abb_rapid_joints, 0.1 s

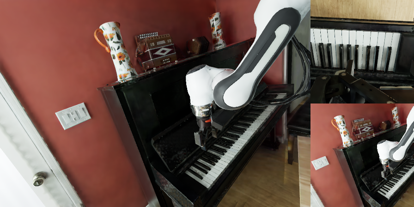R joints 4 -7 21 -145 -4 140 35, 417 176 197, 4 -7 -100, 12 99 -7, 89. Camera 159 628 601, 74 -61 -29, -67 -69 -28
MoveAbsJ [3.7,-7.0,21.1,-145.4,-4.3,140.4,35.1], vmax, fine, tool0;
g_MoveTo 88.6;

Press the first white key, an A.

MoveAbsJ [3.2,1.8,22.3,-141.1,-12.4,141.0,43.2], vmax, fine, tool0;
